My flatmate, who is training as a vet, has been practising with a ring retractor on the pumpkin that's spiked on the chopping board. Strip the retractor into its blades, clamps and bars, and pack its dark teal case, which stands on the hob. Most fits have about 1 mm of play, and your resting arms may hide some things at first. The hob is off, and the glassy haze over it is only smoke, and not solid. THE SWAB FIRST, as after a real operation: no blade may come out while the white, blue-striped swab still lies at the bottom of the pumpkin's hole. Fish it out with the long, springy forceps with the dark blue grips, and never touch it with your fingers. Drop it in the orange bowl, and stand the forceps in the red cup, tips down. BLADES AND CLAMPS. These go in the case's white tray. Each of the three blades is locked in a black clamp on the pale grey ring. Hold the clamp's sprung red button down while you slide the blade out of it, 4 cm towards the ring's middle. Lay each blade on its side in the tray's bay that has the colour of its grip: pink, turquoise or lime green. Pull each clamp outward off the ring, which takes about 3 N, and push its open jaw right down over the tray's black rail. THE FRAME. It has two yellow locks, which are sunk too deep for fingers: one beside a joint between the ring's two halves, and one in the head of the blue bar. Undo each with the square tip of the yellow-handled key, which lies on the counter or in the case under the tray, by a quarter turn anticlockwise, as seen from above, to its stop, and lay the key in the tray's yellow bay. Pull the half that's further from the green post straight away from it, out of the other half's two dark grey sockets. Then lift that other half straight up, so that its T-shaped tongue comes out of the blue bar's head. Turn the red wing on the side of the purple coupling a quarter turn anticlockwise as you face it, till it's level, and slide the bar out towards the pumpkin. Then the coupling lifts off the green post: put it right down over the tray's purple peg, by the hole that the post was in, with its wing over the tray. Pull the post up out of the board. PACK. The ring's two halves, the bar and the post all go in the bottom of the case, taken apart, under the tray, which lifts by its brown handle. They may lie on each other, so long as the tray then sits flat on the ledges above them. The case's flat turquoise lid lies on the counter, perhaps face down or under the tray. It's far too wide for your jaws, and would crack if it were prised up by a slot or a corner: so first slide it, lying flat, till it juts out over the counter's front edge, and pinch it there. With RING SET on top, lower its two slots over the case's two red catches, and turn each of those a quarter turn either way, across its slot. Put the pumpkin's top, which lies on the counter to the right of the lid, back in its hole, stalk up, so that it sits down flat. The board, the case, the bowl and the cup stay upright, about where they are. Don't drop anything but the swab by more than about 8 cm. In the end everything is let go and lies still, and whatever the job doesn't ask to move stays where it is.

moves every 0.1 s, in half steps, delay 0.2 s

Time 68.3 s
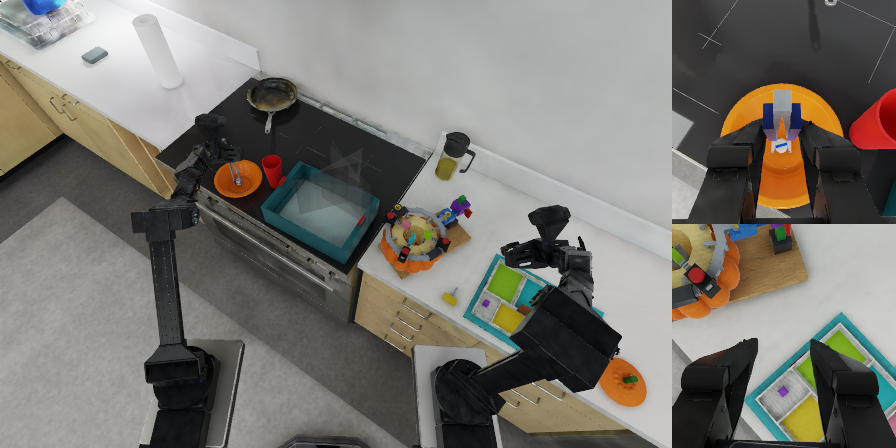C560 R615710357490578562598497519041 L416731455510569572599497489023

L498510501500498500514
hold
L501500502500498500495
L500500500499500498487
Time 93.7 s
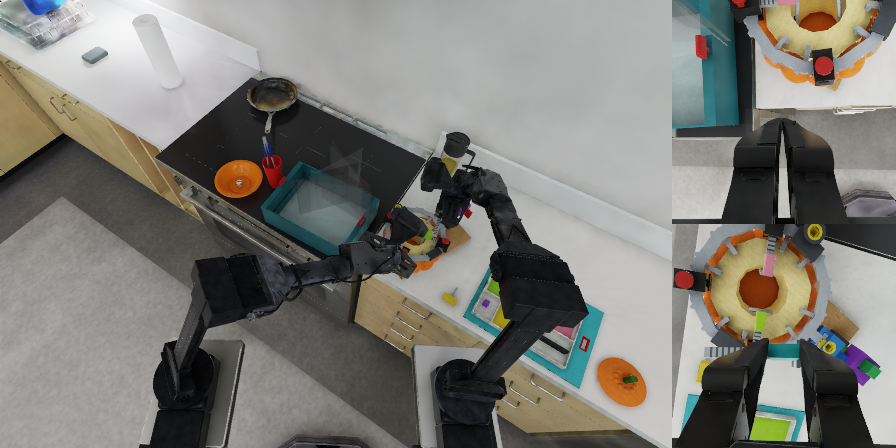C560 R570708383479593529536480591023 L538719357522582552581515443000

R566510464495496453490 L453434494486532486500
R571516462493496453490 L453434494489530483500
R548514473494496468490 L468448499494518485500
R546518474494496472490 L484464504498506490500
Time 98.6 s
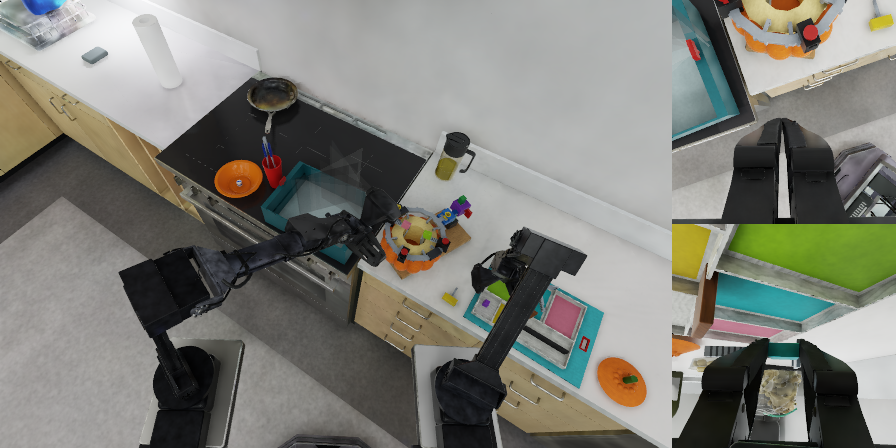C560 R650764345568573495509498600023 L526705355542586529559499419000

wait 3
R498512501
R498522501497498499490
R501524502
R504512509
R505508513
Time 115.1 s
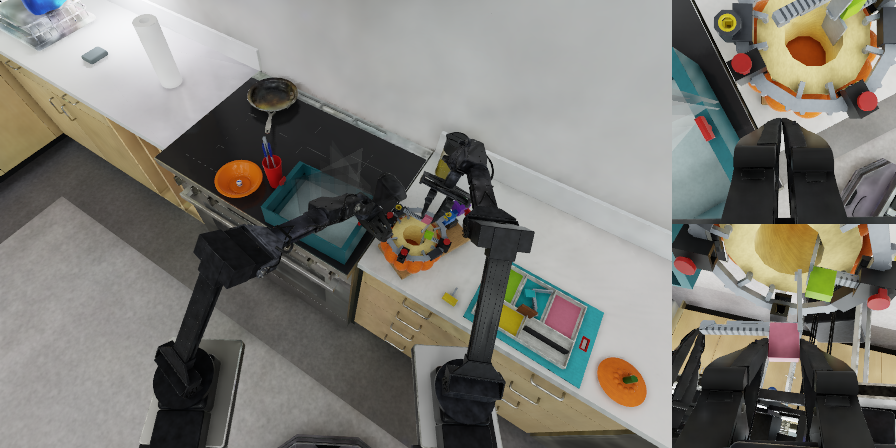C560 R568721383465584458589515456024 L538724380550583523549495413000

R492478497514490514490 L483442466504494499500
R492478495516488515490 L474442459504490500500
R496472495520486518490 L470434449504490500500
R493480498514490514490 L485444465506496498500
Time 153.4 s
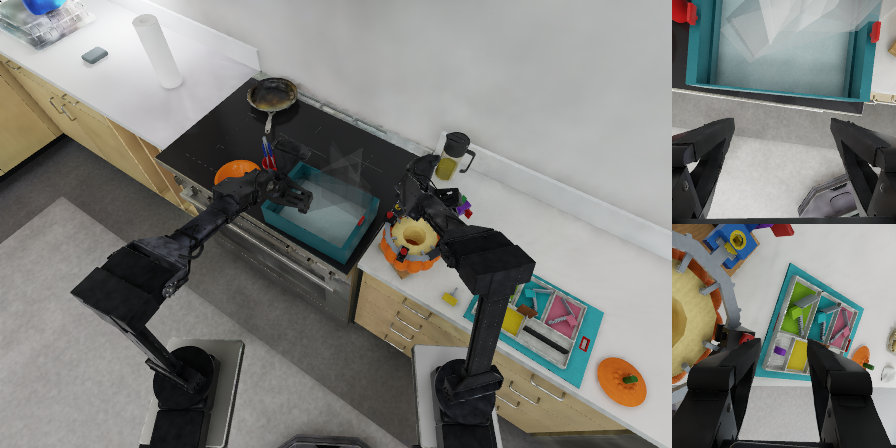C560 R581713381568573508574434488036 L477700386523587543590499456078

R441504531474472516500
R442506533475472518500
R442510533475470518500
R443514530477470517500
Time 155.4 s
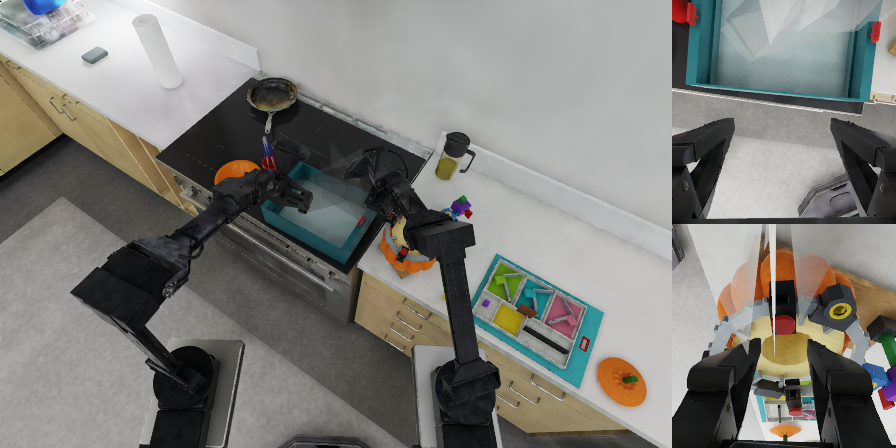C560 R544732395527595488557494582036 L477700386523587543590499456078

R478502515502490510500
R480502514501490508500
R482498513502494506500
R485494512504498505500
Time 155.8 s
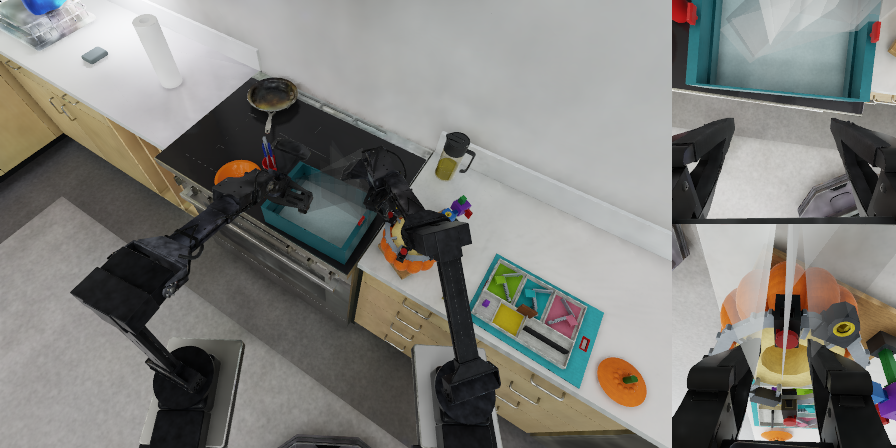C560 R542734396524596486553499585036 L477700386523587543590499456078

R487492511506498504500
R489490511506498504500
R489490511505498502500
R490490508
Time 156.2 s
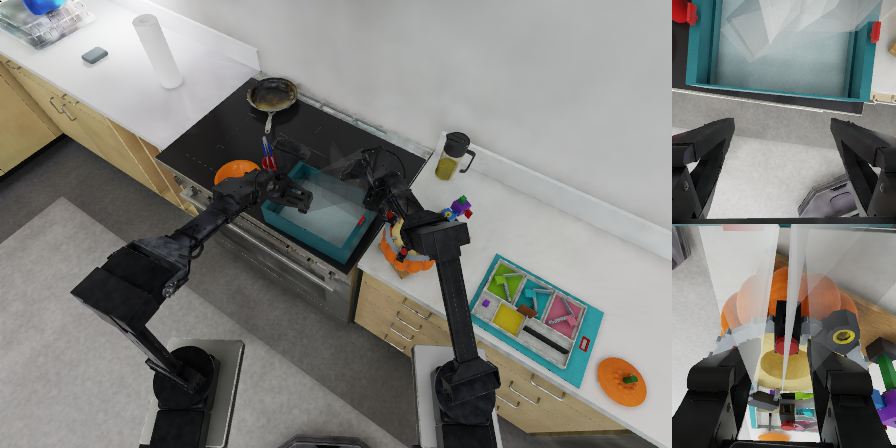C560 R541734396524596486552500586036 L477700386523587543590499456078

R490490508
R492492507
R496492506
R499494503
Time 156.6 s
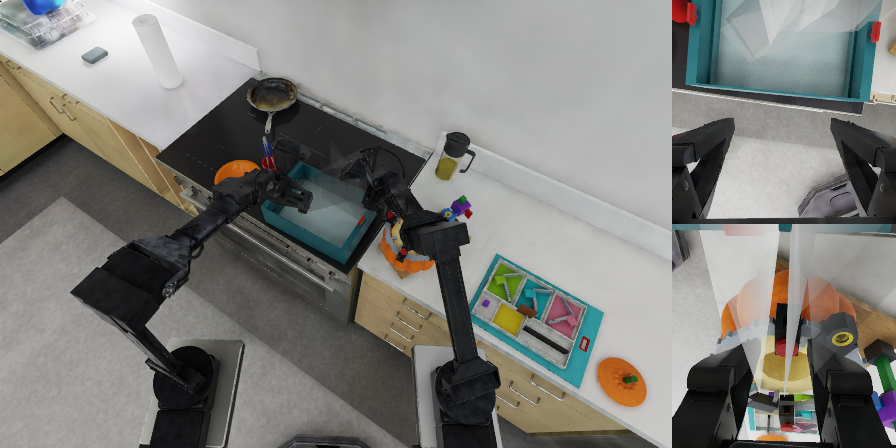C560 R540734397523596487551499586036 L477700386523587543590499456078

R499496503
R501494502
R501494502
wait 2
R502510499
R506518500503504501500
R507522497
R511526494
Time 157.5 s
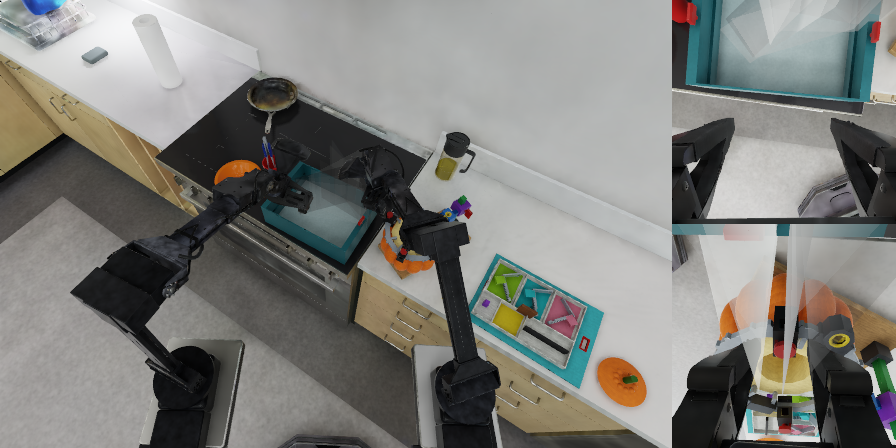C560 R540734398523597488551498586036 L477700386523587543590499456078

R512524491
R514526491
R514526491
R515528490
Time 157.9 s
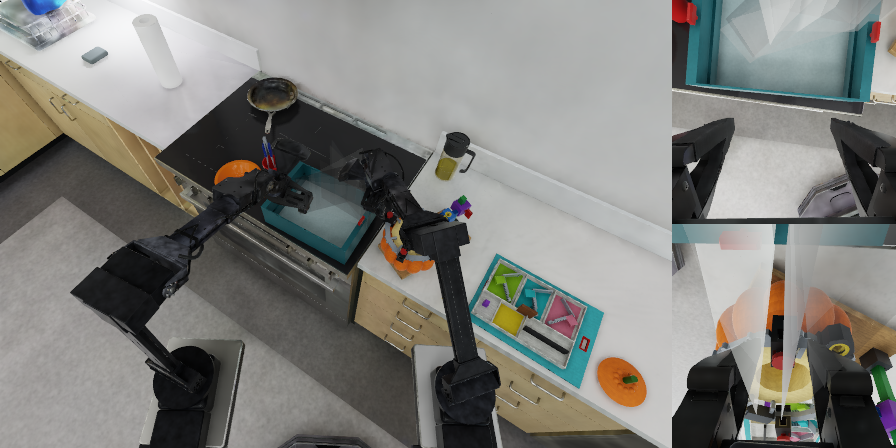C560 R539736398522597491550497586036 L477700386523587543590499456078

R515528490497504497500
R515524490497504497500
R513518489497504497500
R513518489495504498500
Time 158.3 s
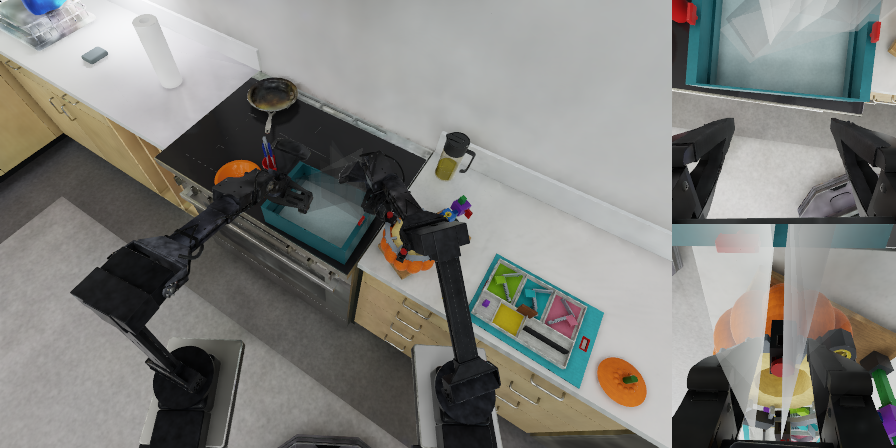C560 R540738398522597491550497586036 L477700386523587543590499456078

R512514491495504498500
R512514491495504498500
R511512494
R511512494
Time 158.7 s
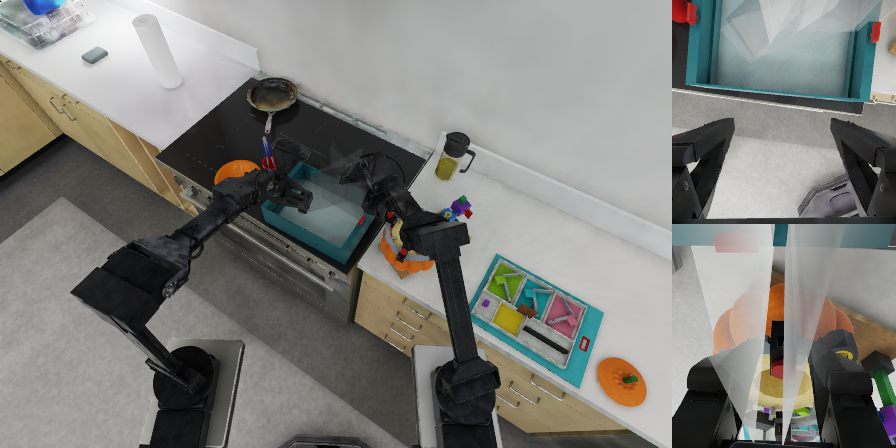C560 R540739398522597491550497586036 L477700386523587543590499456078

R509514495
R505510496
R500508496
R499504496
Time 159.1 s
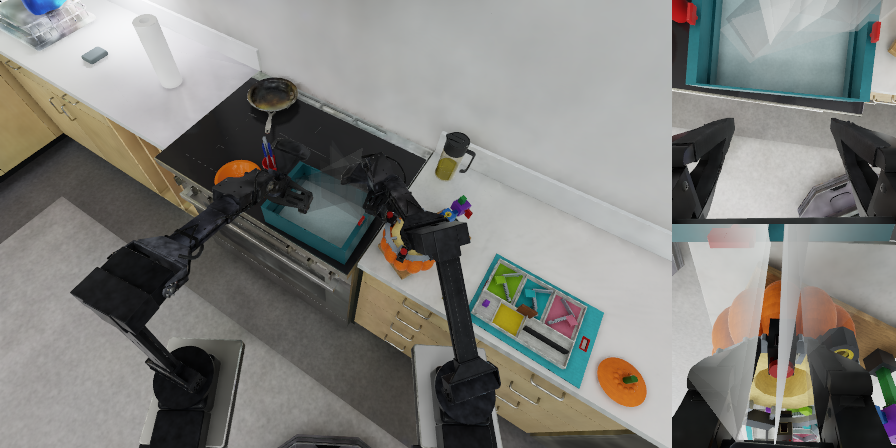C560 R541740397523597490552497585036 L477700386523587543590499456078

hold
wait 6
R500498500501500502464
R500500500500500500464
R501498502502500499477
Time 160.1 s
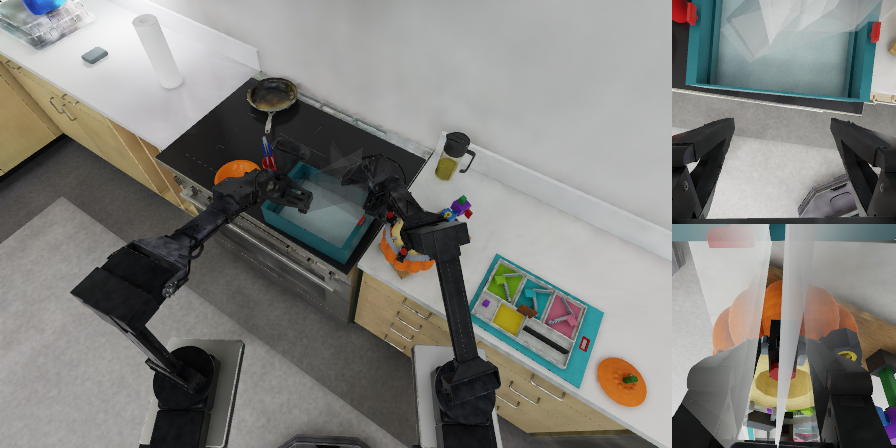C560 R541741397523597489552498585036 L477700386523587543590499456078

R498498501502500499479
R501498502502500499479
R501496502501500502479
R492498501501500504490
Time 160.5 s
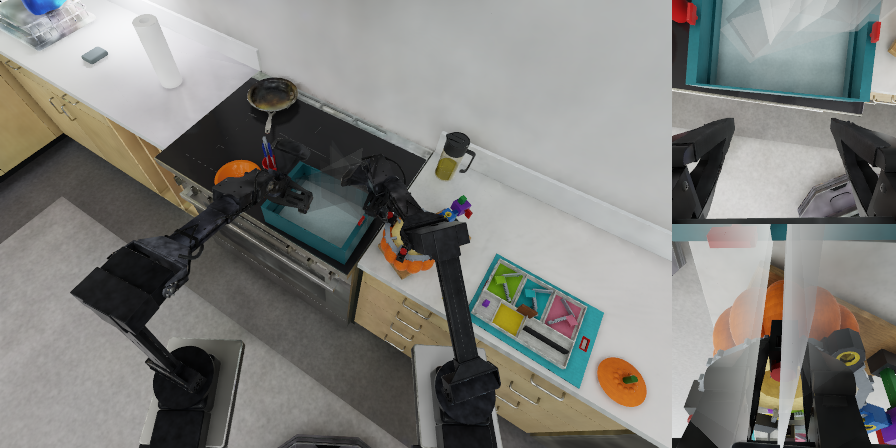C560 R541741397523597489552498585022 L477700386523587543590499456078

R480500499505500507490
R468500499505500509490
R457500499505498509490
R443502496502498506490
R431500494
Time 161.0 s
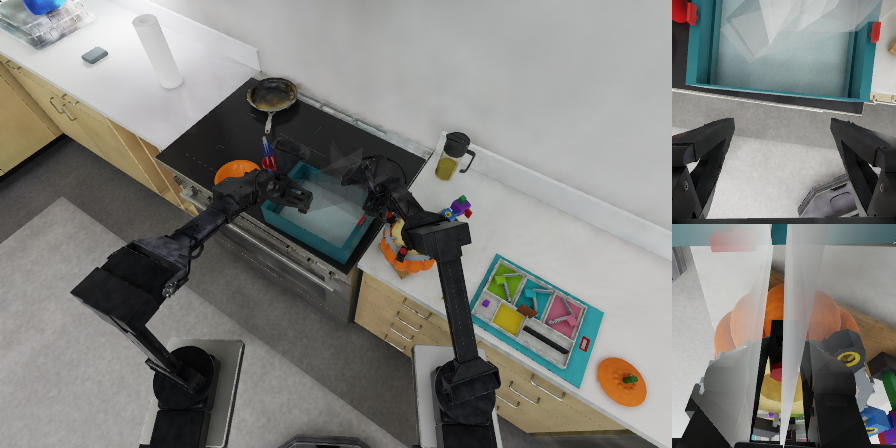C560 R541741397521597490553497585022 L477700386523587543590499456078

R421502494
R419500496
R445474497518494502490
R471446498532490501490
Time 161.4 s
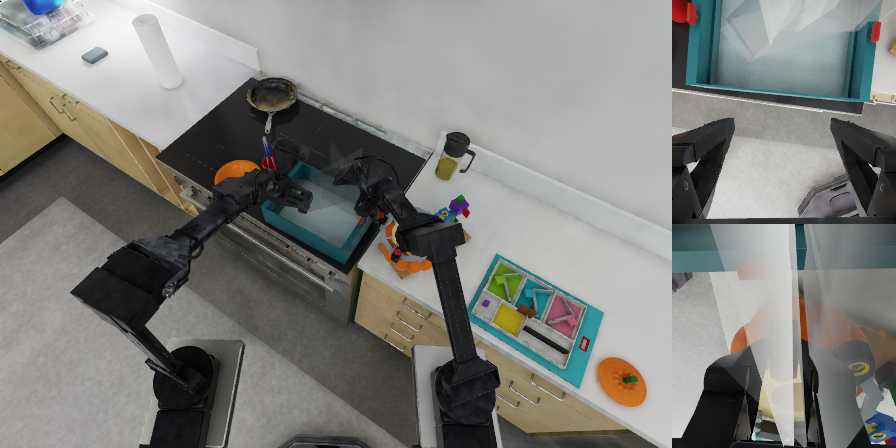C560 R533741396519598491553497584022 L477700386523587543590499456078

R497422499543488501490
R514416497546490502490
R527426487544490503490
R533434479543488505490
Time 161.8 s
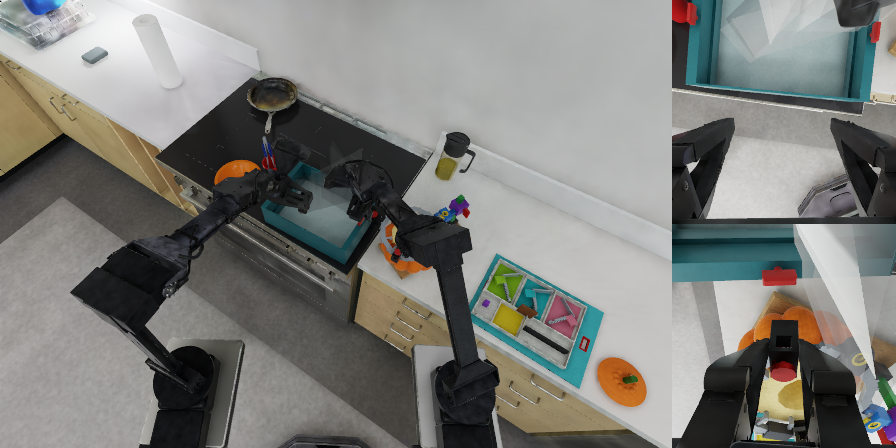C560 R529733395520598508549483585022 L477700386523587543590499456078

R542444471541488506490
R551452466541490508490
R542468475528494506490
R548478475524496506490
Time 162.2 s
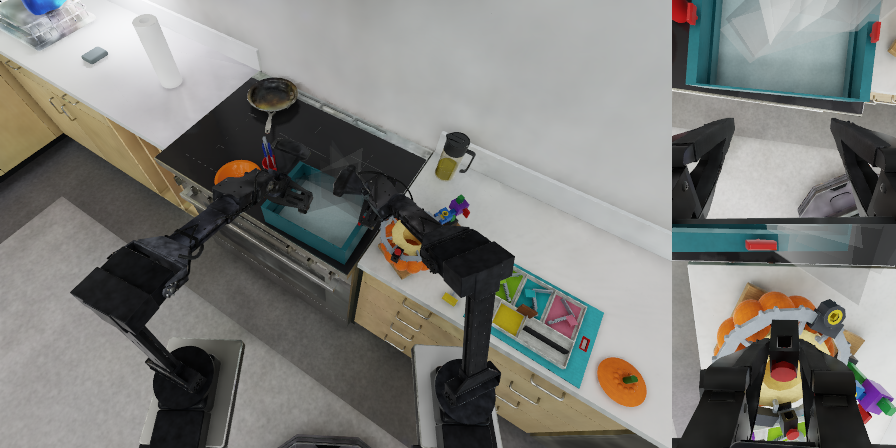C560 R535722390515593534545463582022 L477700386523587543590499456078

R556484466524496508490
R559484465525496510490
R562490461523500510490
R565496456521502511490
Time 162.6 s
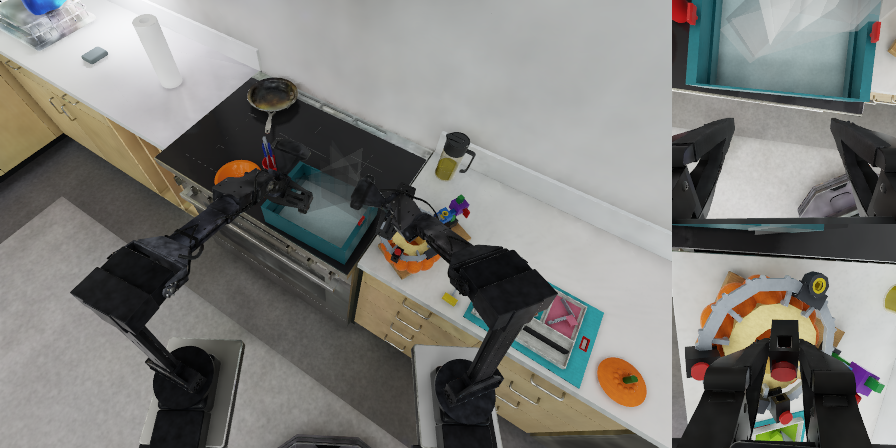C560 R544717384510587549544452576022 L477700386523587543590499456078

R562500455519502512490
R566504454518506513490
R565508452516508513490
R563512451516508513490
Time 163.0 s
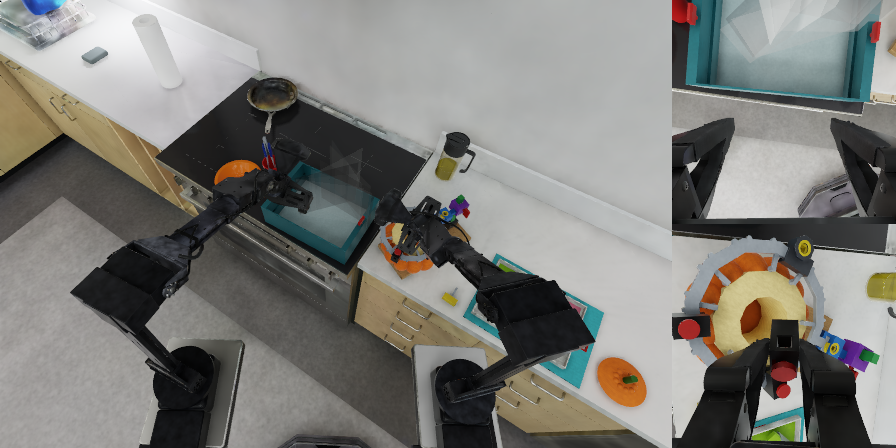C560 R556715376505579561548445568022 L477700386523587543590499456078

R563516452513510512490
R563520452511512513490
R565522452509514514490
R546520463506510511490
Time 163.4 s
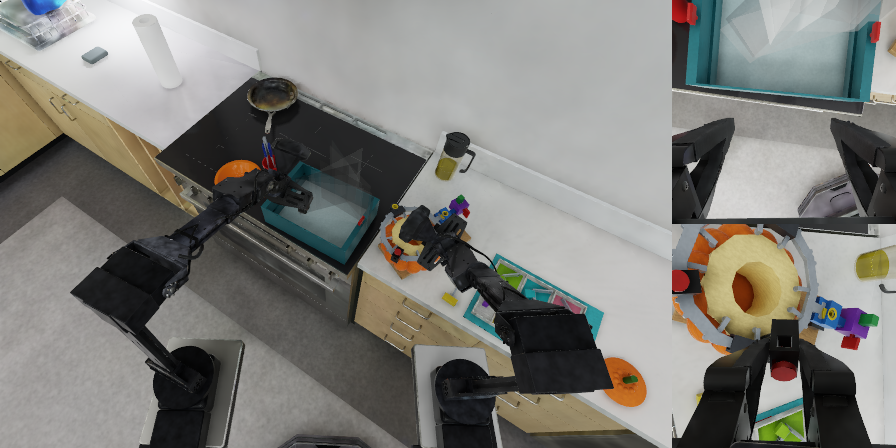C560 R567715368503573569556442559022 L477700386523587543590499456078

R548522463504512509490
R553526460504514509490
R567528455504520511490
R546524470504514509490
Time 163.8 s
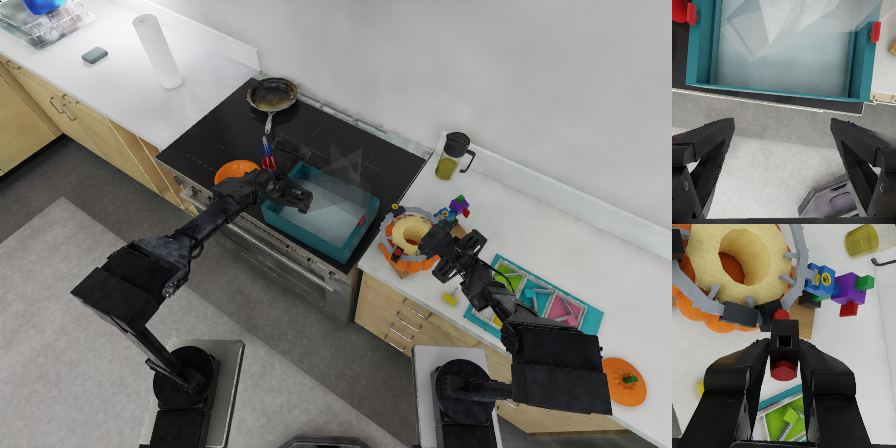C560 R576716362504569572563442552022 L477700386523587543590499456078

R542526469502516510490
R546530463502518512490
R560534456503524514490
R565536452504526516490
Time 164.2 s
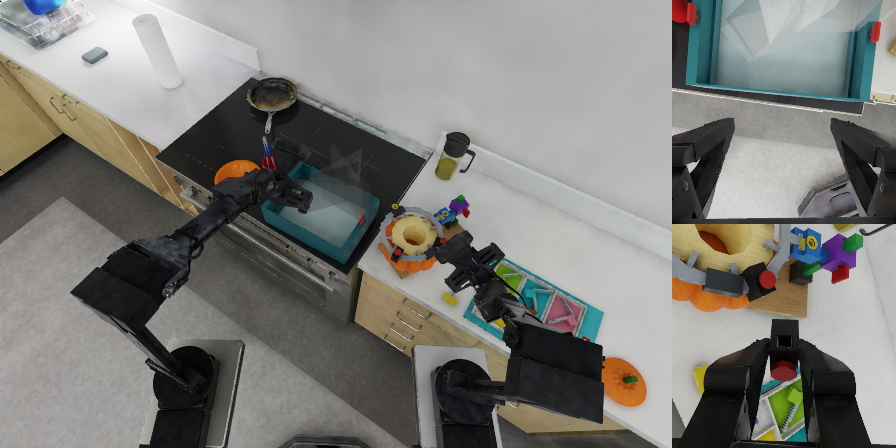C560 R587718355509565575571443541022 L477700386523587543590499456078

R563536451503528518490
R551536455502524516490
R550536457503526518490
R553538454506528521490
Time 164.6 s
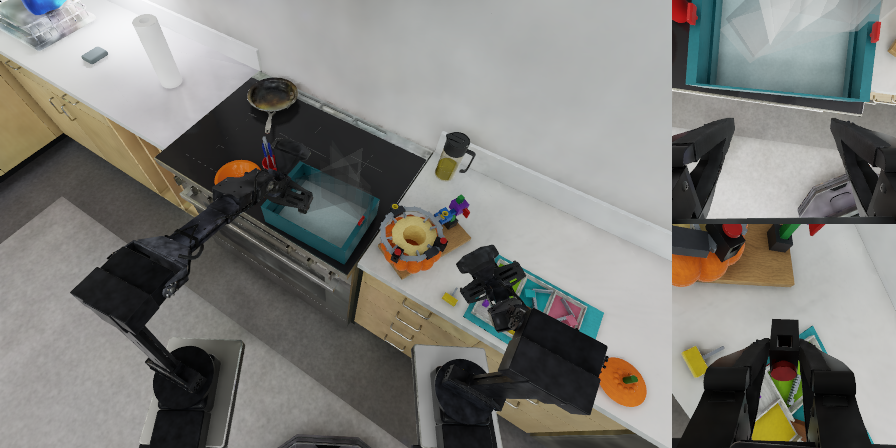C560 R598720349516563576580446528022 L477700386523587543590499456078

R545534460503524518490
R546534459505524519490
R546538457506526521490
R539534462505524519490
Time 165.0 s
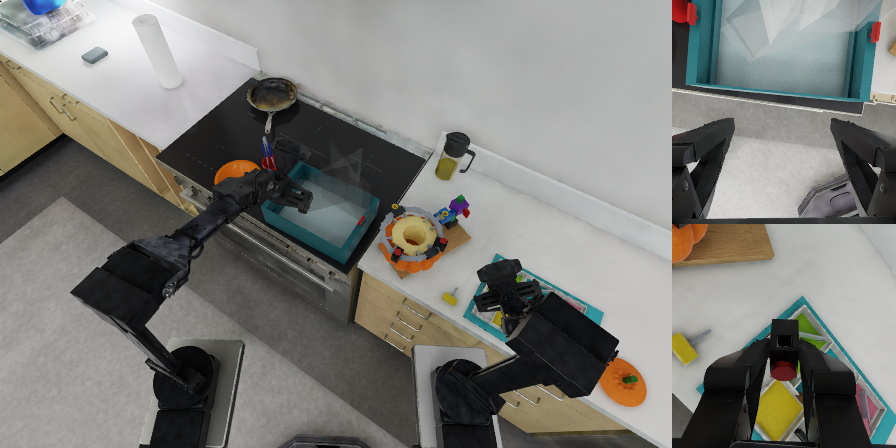C560 R609724342523561575587453512022 L477700386523587543590499456078

R541532461508524521490
R546536459512526521490
R543530467511522517490
R548528469513522517490
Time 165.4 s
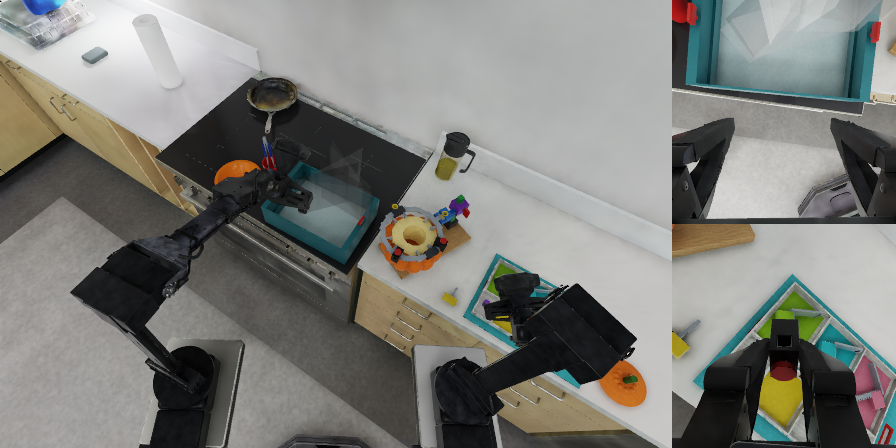C560 R617728336527561575592461498022 L477700386523587543590499456078

R551532466515524518490
R548528469512522515490
R551528466516522513490
R553532465518522514490
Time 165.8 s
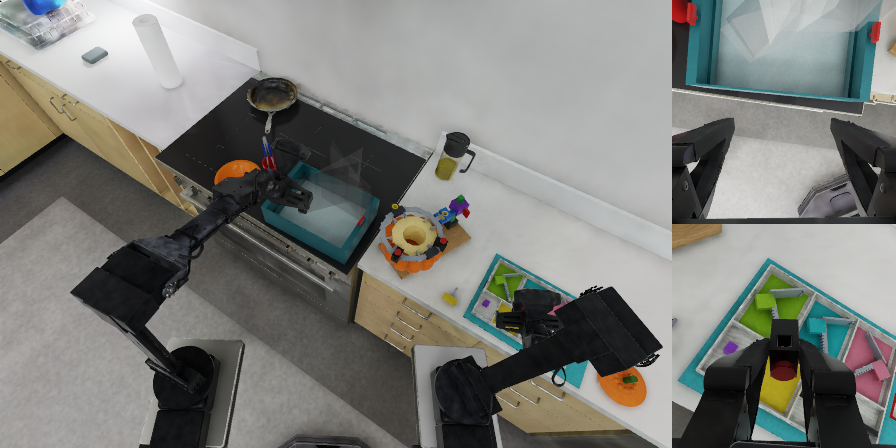C560 R626732329533557575594470482022 L477700386523587543590499456078

R549530464518522513490
R549532464518522513490
R550534464521520511490
R549532464521520509490
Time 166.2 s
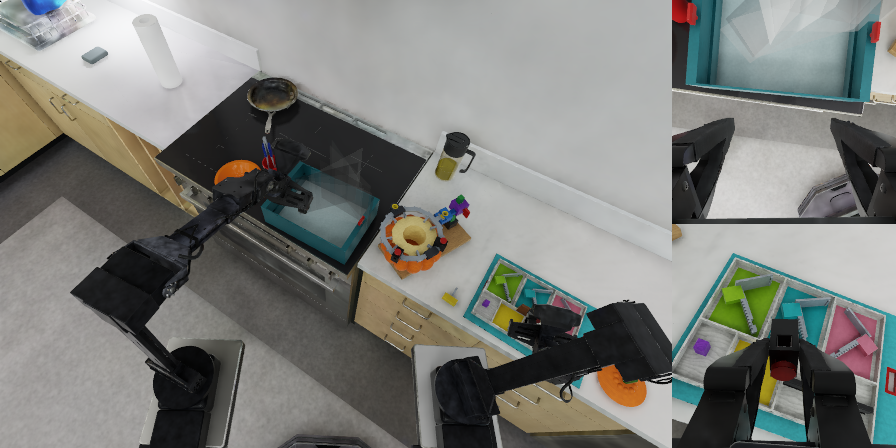C560 R636735322540553575591478466022 L477700386523587543590499456078

R553532460522518507490
R555536460524518506490
R553536459525518503490
R555538458526516501490
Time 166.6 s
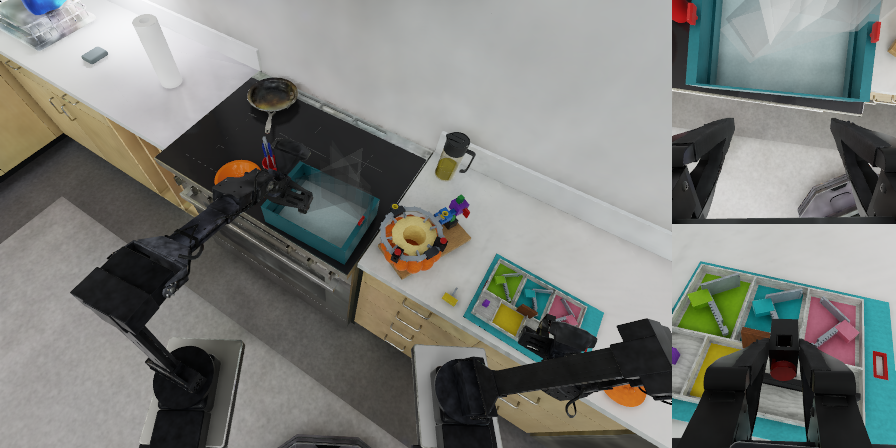C560 R647740315548544576587487453022 L477700386523587543590499456078

R550538464523512500490
R547534465521510498490
R536528471518508497490
R523532481514506497490
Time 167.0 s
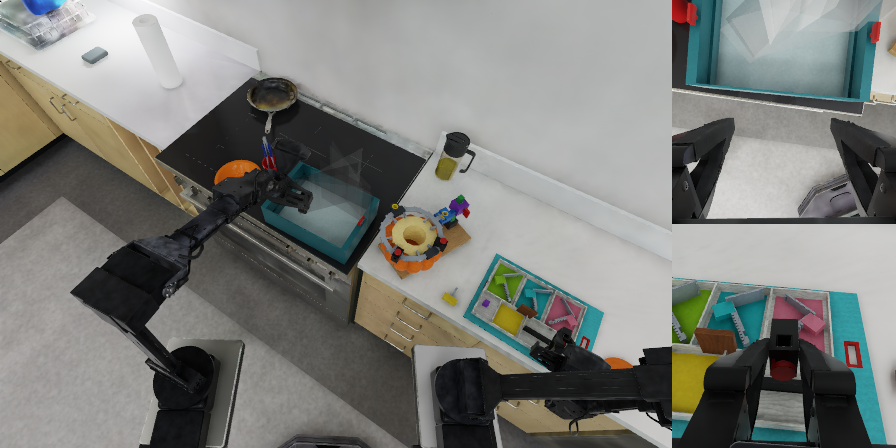C560 R656745308554535576583493444022 L477700386523587543590499456078

R511532489508504499490
R504532494506502500490
R501528497
R502524495
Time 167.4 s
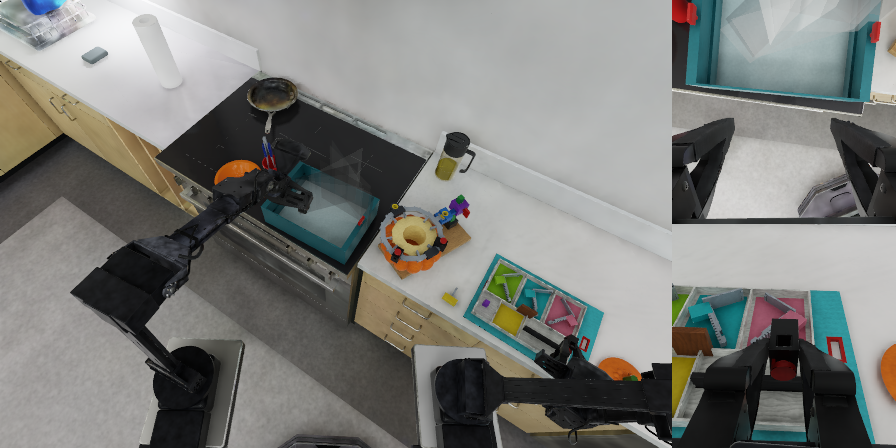C560 R662749304558527577580496440022 L477700386523587543590499456078

R502524495
R502524493504502500490
R500524496
R499518496
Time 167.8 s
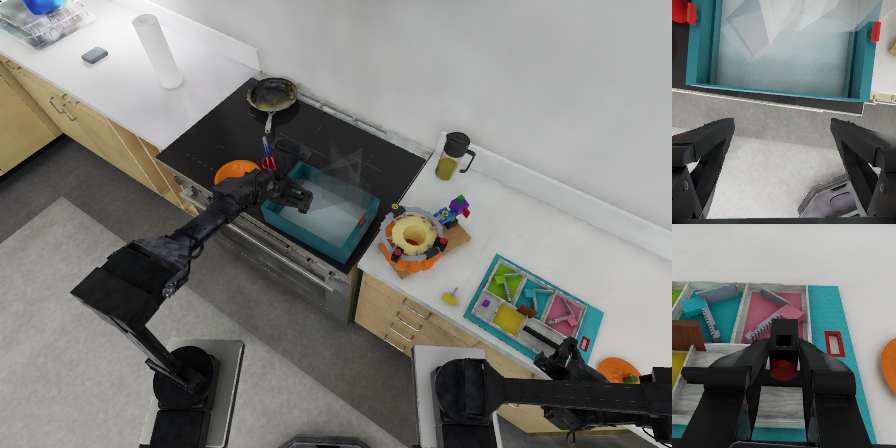C560 R663753303559526577580497440022 L477700386523587543590499456078

R497514497
R496510500
R496508500
R496508500
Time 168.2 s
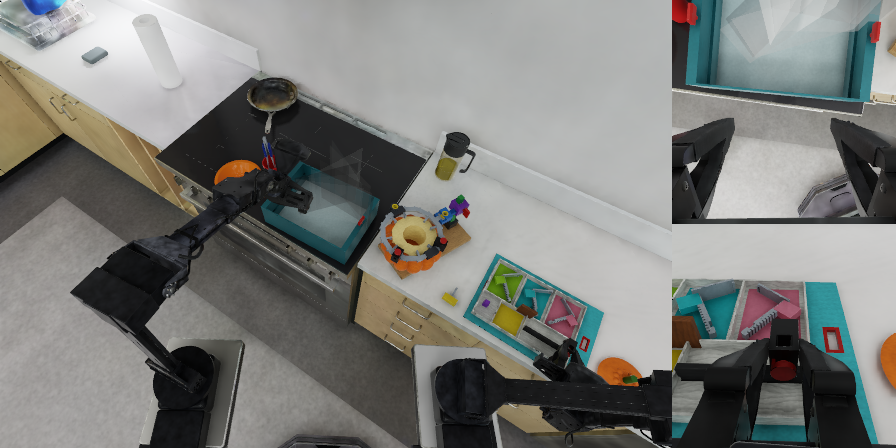C560 R663754303559525577579497439022 L477700386523587543590499456078

R496508500
R496506500
R497504499
hold
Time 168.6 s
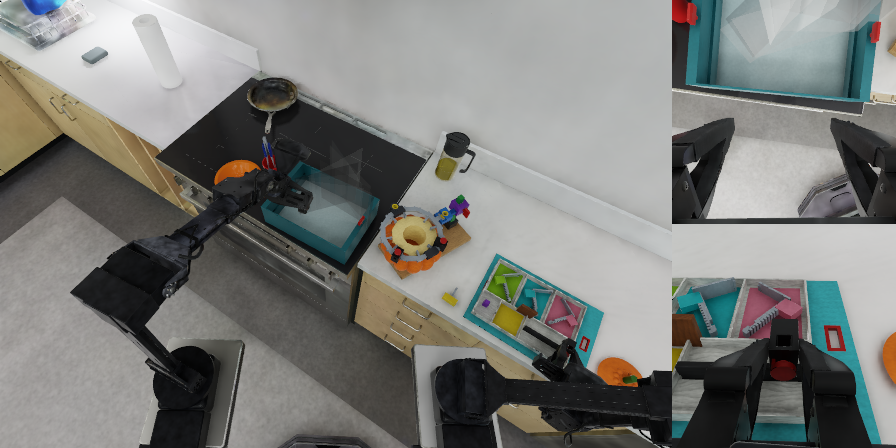C560 R663755303559525577580498439022 L477700386523587543590499456078

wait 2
R498504501
R497510499
R497512499
R497514499
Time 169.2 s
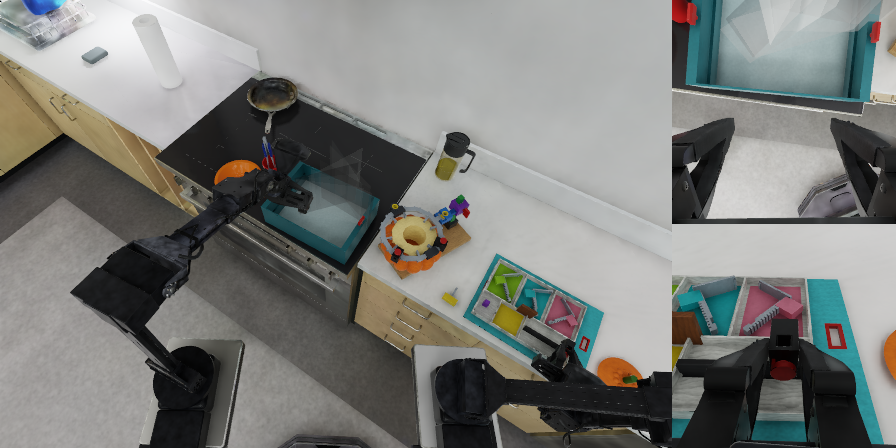C560 R663756303559525577580498439022 L477700386523587543590499456078

R497514499
R499514498
R500518500
R500522500
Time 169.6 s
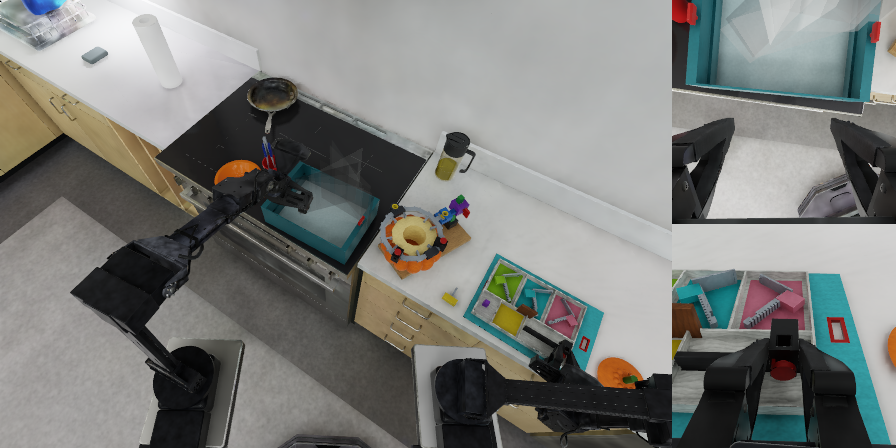C560 R662758303559525577580498439022 L477700386523587543590499456078

R500520500
R498520501
R498518501
R498520501
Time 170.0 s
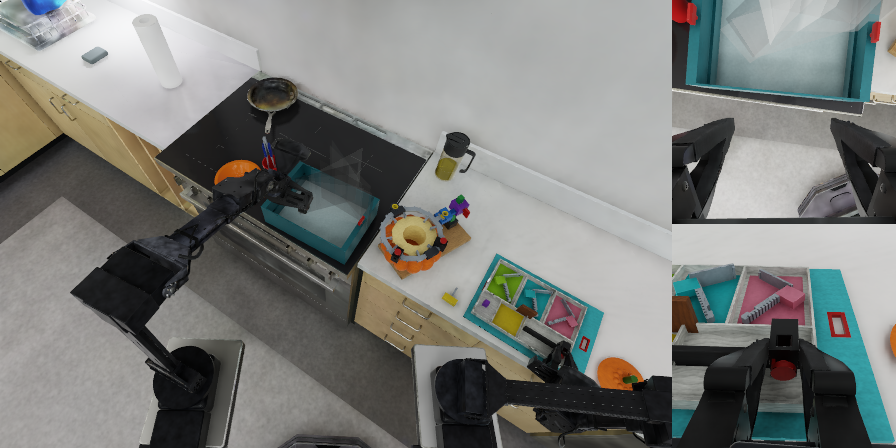C560 R662761303559524577580498439022 L477700386523587543590499456078

R500520500
R499514503
R499508503
R501504502
